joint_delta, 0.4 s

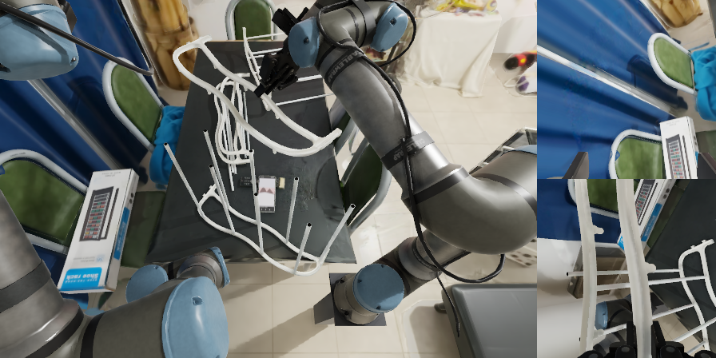R joints -61 -92 -75 -101 138 -4, 414 1 509, -32 67 -68, 42 -54 -73, 14. L joints -69 -66 -68 -89 109 39, 349 386 742, 54 53 -65, 1 -78 -62, 88. Camera -117 -17 972, 52 0 -86, 0 -100 0

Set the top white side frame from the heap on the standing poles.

R596685355375505390486
